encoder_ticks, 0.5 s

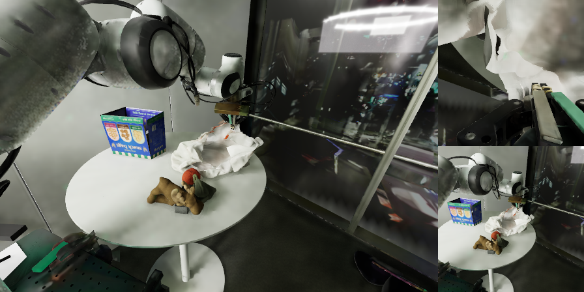R joints -2 51 -3 -62 10 135 -18, 861 -50 193, 36 6 -93, -15 99 1, 1. Camera 36 -313 500, 83 34 -44, 39 -92 4
2022,2629,2009,1342,2165,3579,1841,1

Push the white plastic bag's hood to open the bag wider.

1968,2743,2083,1447,2215,3746,1752,0
